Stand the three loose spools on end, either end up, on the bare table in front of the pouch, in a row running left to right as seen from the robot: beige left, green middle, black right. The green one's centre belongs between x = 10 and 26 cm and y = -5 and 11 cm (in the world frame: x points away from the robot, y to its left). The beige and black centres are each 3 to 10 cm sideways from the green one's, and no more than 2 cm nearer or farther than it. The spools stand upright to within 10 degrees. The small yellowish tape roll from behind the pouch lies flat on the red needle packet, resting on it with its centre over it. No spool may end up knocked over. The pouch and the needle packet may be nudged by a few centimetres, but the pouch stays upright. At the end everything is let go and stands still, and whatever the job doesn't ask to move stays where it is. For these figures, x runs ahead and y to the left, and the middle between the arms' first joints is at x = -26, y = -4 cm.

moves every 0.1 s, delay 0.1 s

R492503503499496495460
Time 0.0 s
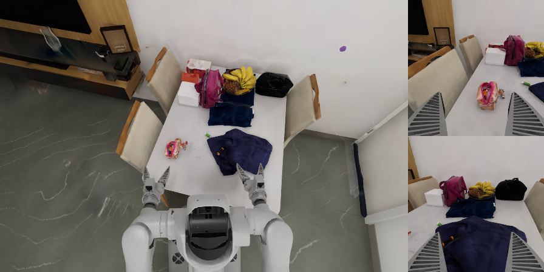C559 R565778366497535593600503503118e552730204 L437777361497537593600499503119e441725198

R484507505498491489460
R470511511498484481460
R460515515498478476461
R455517517499475473469
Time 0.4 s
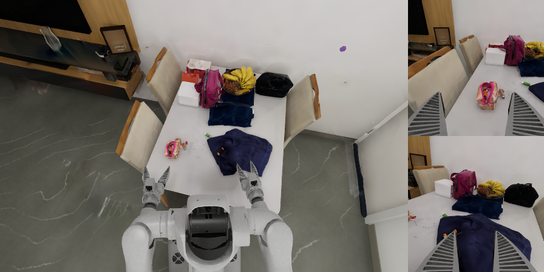C559 R558782369490539591597482519054e562735207 L437777361497537593600499503119e441725198

R453517518500474471493
R452517519501473470500
R454516520502473470500
R456515522504473470500
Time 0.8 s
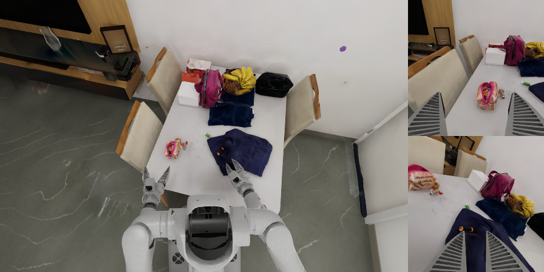C559 R539790374474546585569447550033e587748222 L437777361497537593600499503119e441725198

R458513524506473470500
R460512526508474470500
R462510529509475470500
R464508533511475470500
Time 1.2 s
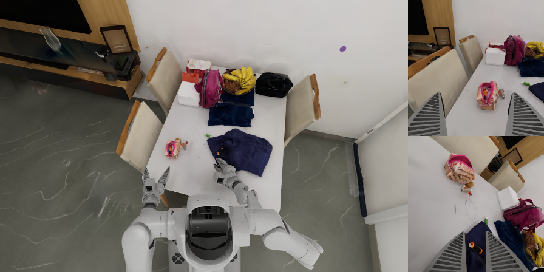C559 R519799379463554576519424563033e605758251 L437777361497537593600499503119e441725198

R465504537512476471500
R462505537512477471500
R459504538513478472500
R457503539513480471500
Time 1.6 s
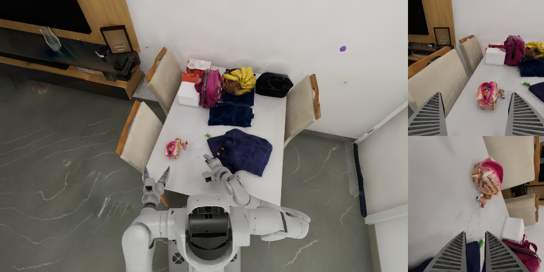C559 R503805390461559571465419547033e603764279 L437777361497537593600499503119e441725198

R457503540513482470500
R458503542512483470500
R459505541512483469500
R462508539511483468500
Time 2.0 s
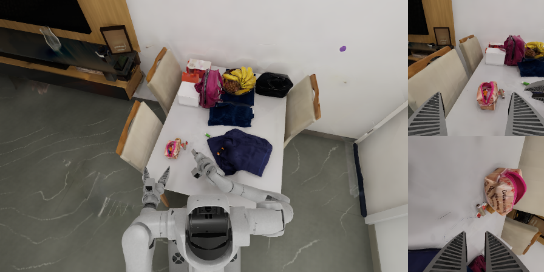C559 R486810403469562572424438520033e587769300 L437777361497537593600499503119e441725198

R465512537509483468500
R475513531507485473500
R482513524506487477500
R491512515504491483500e477495514
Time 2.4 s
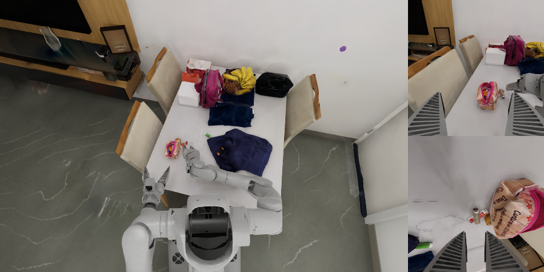C559 R474817415478564574404474494033e571766317 L437777361497537593600499503119e441725198

R495509510503494489500e484498507
R497506504501497495500
R498502501
hold
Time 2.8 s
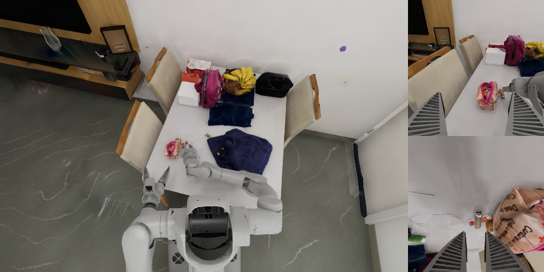C559 R473821418481564575402487487033e565765321 L437777361497537593600499503119e441725198

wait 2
R496506504500500500496
R493511508
R493515509
R494517508
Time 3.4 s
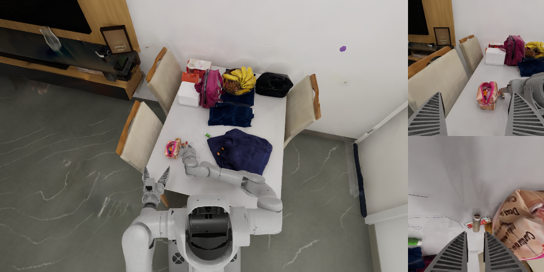C559 R471824420481564574402488486030e563765321 L437777361497537593600499503119e441725198

R496514504
R498510501
R499506499
R500503499e497503495
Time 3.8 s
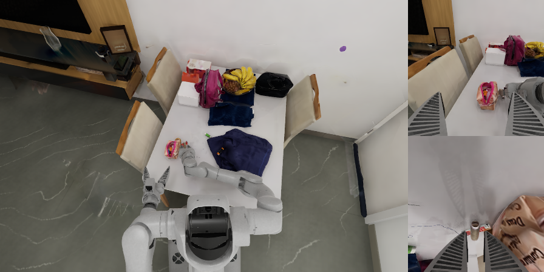C559 R469829422481564575402488486030e560765320 L437777361497537593600499503119e441725198

Re497503495
hold
hold
hold
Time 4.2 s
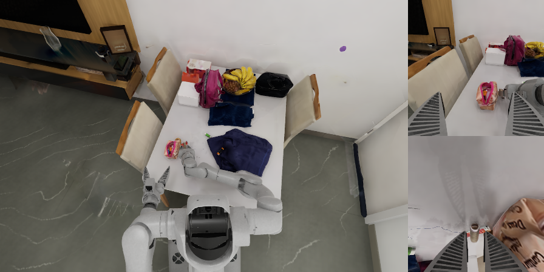C559 R469829421481564575402488486030e560766319 L437777361497537593600499503119e441725198

hold
hold
hold
R500499500500500500481
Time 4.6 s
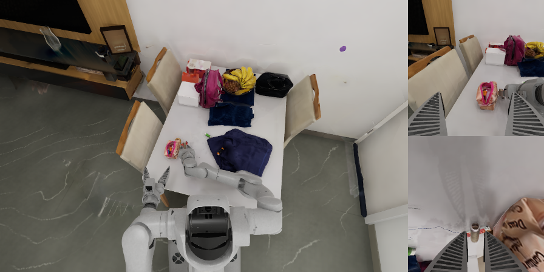C559 R469829422481564575402487486030e560766319 L437777361497537593600499503119e441725198

R500500500500500500481
R500500500500500500493
hold
hold
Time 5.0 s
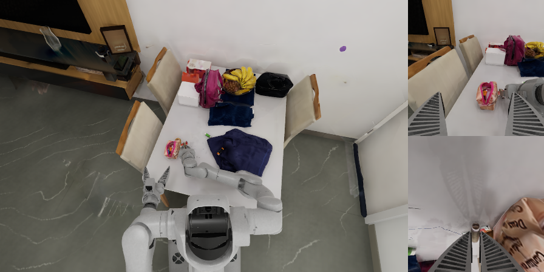C559 R469829422481564575402487486014e560766319 L437777361497537593600499503119e441725198

hold
R500488500499501503500
R500477500498503506500
R508475497494509519500
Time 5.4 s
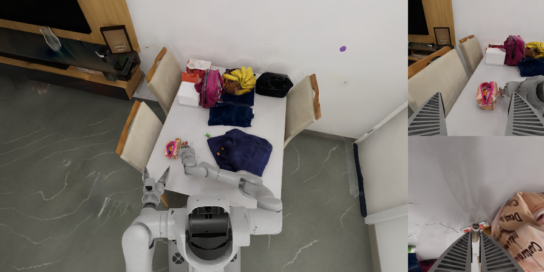C559 R469826422480564574402484488014e561766318 L437777361497537593600499503119e441725198

R514477494490514532500
R522481491485517536500
R525484487482517536500
R521486483480518535500e515512465
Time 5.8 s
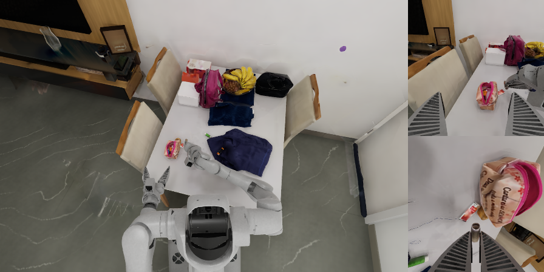C559 R474814421466565568418444513014e570769312 L437777361497537593600499503119e441725198

R517491478478519533500e505513464
R504499468476520532500
R496503464474521530500
R486509458472521528500
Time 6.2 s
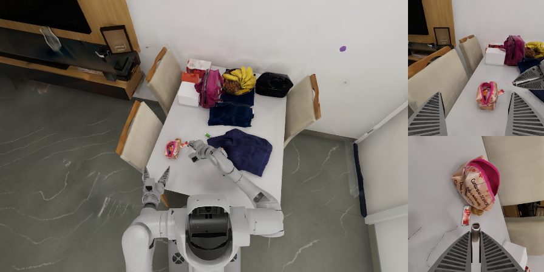C559 R481809414453566558460425553014e571774299 L437777361497537593600499503119e441725198

R480512455472521527500
R476515453472522525500
R475518453471523524500e466502468
R476519459470522522500e468499477
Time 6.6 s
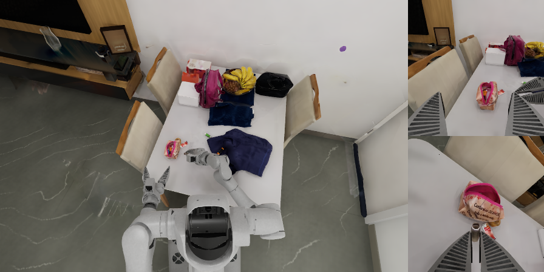C559 R475814397446569547506447585013e558777285 L437777361497537593600499503119e441725198

R480521465471521519500
R484519475476518515500
R488517481480515512500
R493512490486510508500e491498502
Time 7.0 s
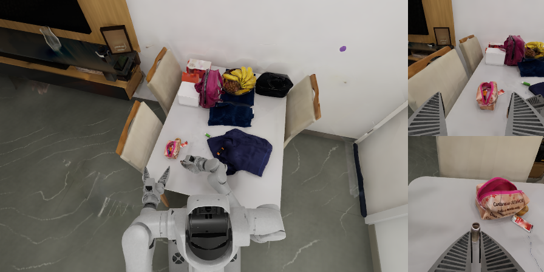C559 R469822385441572537539485591013e547776278 L437777361497537593600499503119e441725198

R495509494490506505500e499500506
R499505499496503502500
R498501500
hold
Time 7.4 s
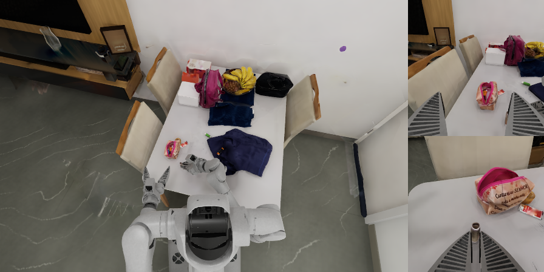C559 R468825383440573534547498588013e544775278 L437777361497537593600499503119e441725198

R498500498
R498500498
R498499499
hold
hold
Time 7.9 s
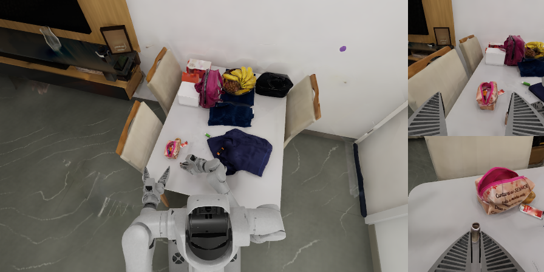C559 R467825383440572534548499588013e544775278 L437777361497537593600499503119e441725198

hold
R499501500
R499503500
R500505500
R501505500
R501506499e507502503
R500500500
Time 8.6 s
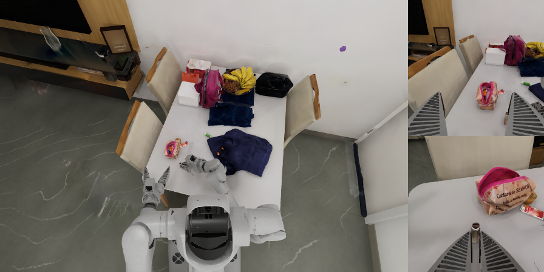C559 R467826383439572534547499588013e544775277 L437777361497537593600499503119e441725198

R500500500500500500500
hold
hold
hold
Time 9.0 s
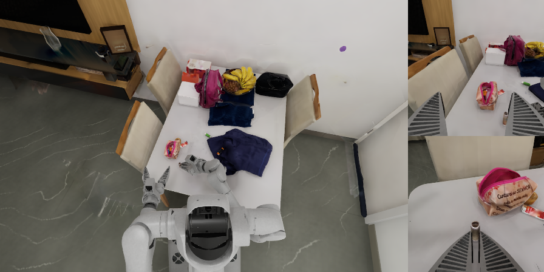C559 R466826383439572534547499588011e545775278 L437777361497537593600499503119e441725198

R500500500
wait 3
R500500500500500500529 L506501504498505501460
R500500500500500500529 L513501508496511503460
R505490498500500500516 L526501517493520505460
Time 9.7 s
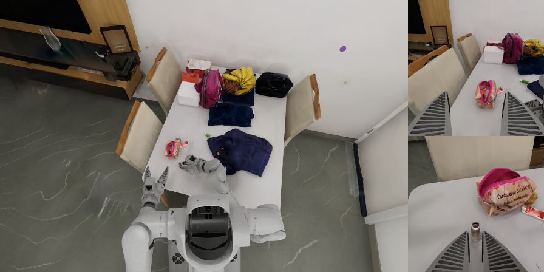C559 R466826383439571534547499588030e545775278 L438778362501539592600501499087e437728200

R509480495 L535502523491526507464
R516462494505503502500 L541500527492528508475
R520448493508505504500 L543499529492528509500
R538462493515510507500e515496435 L543501530493526509500
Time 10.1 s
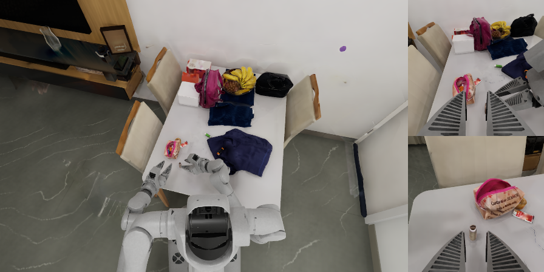C559 R471814382438568538550496587038e548775273 L453782370528553580593506464037e417744220

R555480497522515508500e512482402 L540502532495523510500e442512610
R560495490520515507500 L542505530496520509500e458500607
R559501487516513506500 L539506531496516509500
R560500490510511506500 L541506531496512507500
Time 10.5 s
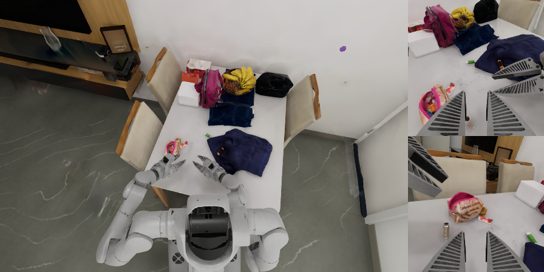C559 R494804385443546568568480571038e554770245 L473786379545565561576508435038e395751260

R560498491506510507500 L540505534498508507500
R561494495503508508500 L540509535498503506500e497470589
R562493495501507509500 L540509537498499505500e514481583
R560491496499505509500 L545508538499495503500e532497573
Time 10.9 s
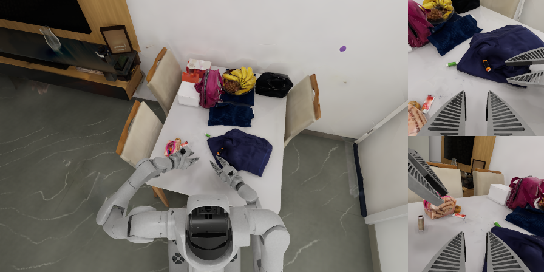C559 R521802384449534579579483559038e557763232 L492794387547573550567507426038e393746295

R558491496498504509500 L549506537499493501500
R548492497498503508500 L553510532498493499500
R539493498498503507500 L556517524496494499500e553513539
R528495500498502505500 L552522520495494499500e547505533
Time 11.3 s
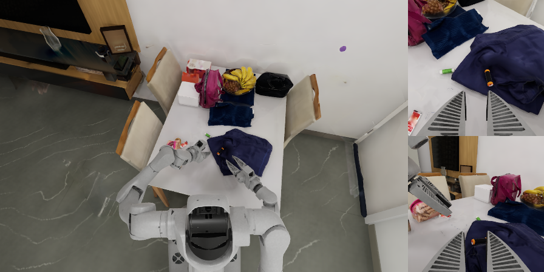C559 R544798383450530581584494554038e560764233 L511802400540576550574506433038e409750317

R520496500498501504500e511503505 L546521523496493499500
R509497501e509502502 L535522519496493499500
L528521514496494499500
L516517510498496499500e512491513
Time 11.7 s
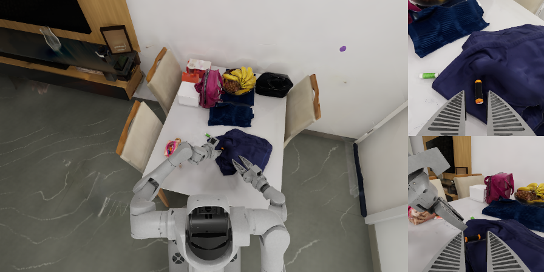C559 R551797384450530581585499552038e563765235 L526812408536580548579501439038e424751327

L510513506499497499500e503489511
L501505507
L500501503
hold
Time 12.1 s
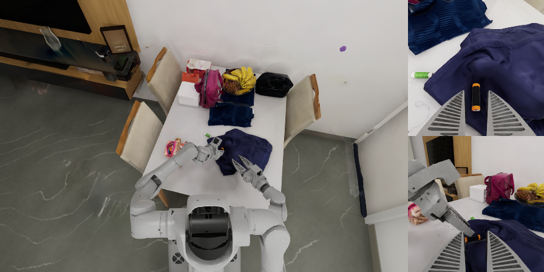C559 R551797384450530581585499552038e563765235 L529817410535580549582499442038e427750331

hold
hold
hold
hold
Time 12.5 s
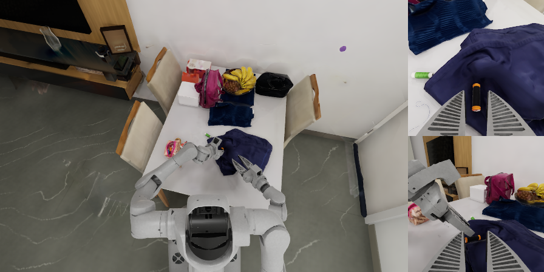C559 R551797384450530581585499552038e563765235 L529817410535580549582499442038e427749331

hold
hold
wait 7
L503506504500500500495
L506513508500500500495
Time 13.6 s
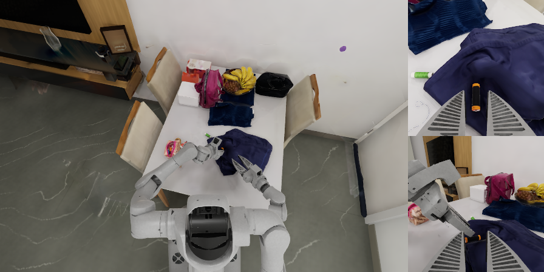C559 R551797384450530581585499552038e563765235 L530817410535580548582499442037e427749331

L506516510
L505518509
L503514506
L501509504
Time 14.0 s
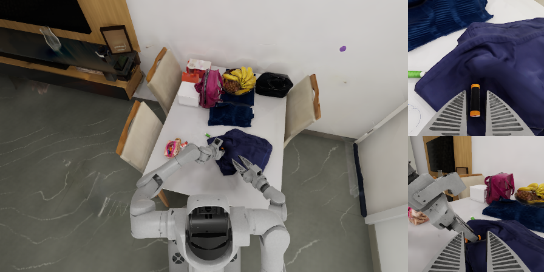C559 R551797384450530581585499552038e563765235 L532824413535580548582499442033e429749332

L500504502
L499502501
L499502500
hold
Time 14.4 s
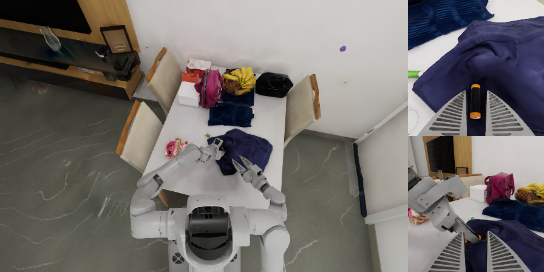C559 R551797384450530581585499552038e563765235 L532826413536580548582499442033e430749332

hold
hold
hold
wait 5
L499501500500500501478
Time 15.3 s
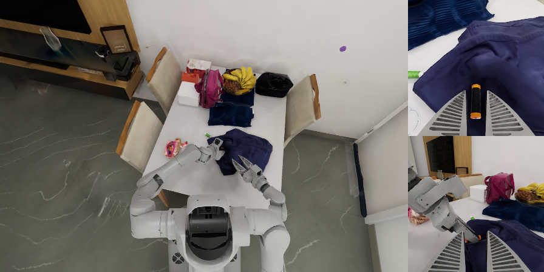C559 R551797384450530581585499552038e563765235 L532826414535580549582499442033e430749332

L500501500500500501478
L500499500501500500492
hold
hold
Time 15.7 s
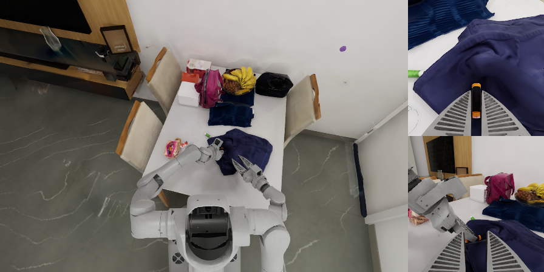C559 R551797384450530581585499552038e563765235 L532826413535580549582499442015e430749332

hold
L501488501499498499507
L501478501498496497500
L498472494493487488500
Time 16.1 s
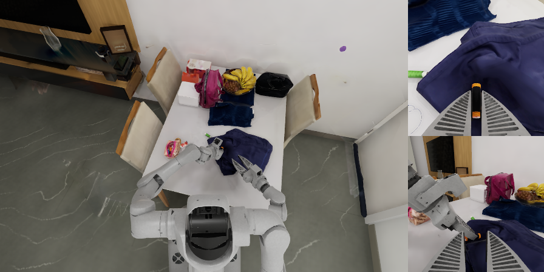C559 R551797384450530581585499552038e563765235 L531823414534580549583498444015e429750331

L492472489488477480500
L484481479485473476500
L479487472484473475500
L473491470482472476500
